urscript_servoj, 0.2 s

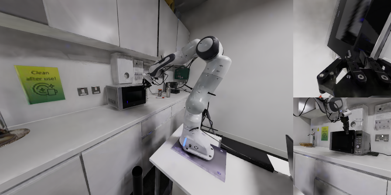R joints 14 -21 -22 -139 5 156 63, 572 -68 231, 61 7 -79, 76 22 60, 30. Camera -139 627 353, 67 -70 -24, -72 -69 0
servoj([0.2466, -0.3685, -0.3829, -2.4242, 0.0869, 2.7202, 1.0911])
rq_move(168)

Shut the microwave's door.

servoj([0.3146, -0.2632, -0.4464, -2.3168, 0.1737, 2.7060, 1.0035])
rq_move(167)
